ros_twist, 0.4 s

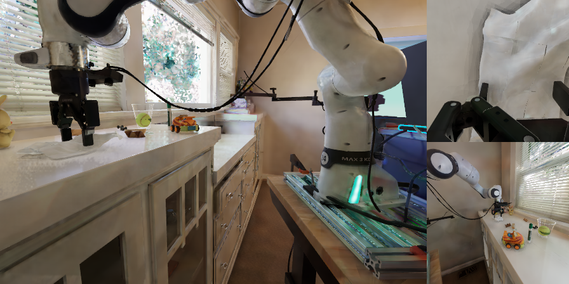R 694 66 18, -1 0 -100, -89 45 1, 77. Camera 377 579 113, -2 -98 -17, -100 2 0

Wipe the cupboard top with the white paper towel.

twist: {linear: {x: -0.001, y: 0.000, z: -0.026}, angular: {x: 0.00, y: 0.00, z: 0.00}}
gripper: {position: 0.078}
